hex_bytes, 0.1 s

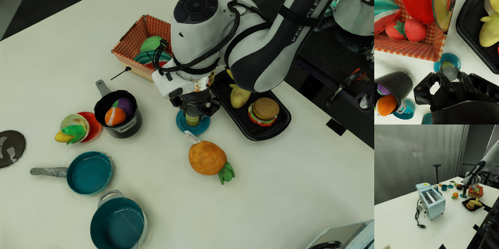R 16 607 341, 0 100 0, 95 0 -31, 42. Camera 650, 0 89 45, 100 0 0

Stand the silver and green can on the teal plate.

7F97FD80E8047F8803E82
